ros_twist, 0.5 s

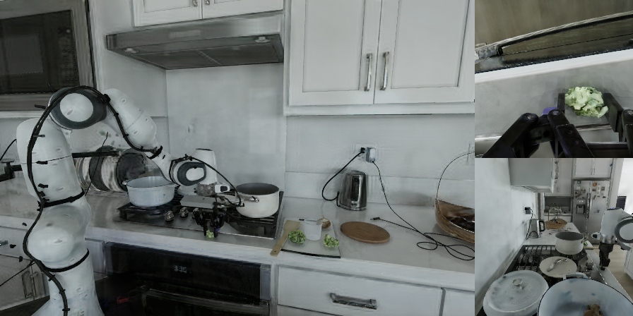R 471 30 11, 3 -5 -100, -54 84 -6, 41. Camera 52 -815 476, 54 83 -16, 84 -55 -1

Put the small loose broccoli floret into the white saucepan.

twist: {linear: {x: 0.000, y: 0.000, z: 0.015}, angular: {x: 0.00, y: 0.00, z: 0.00}}
gripper: {position: 0.041}
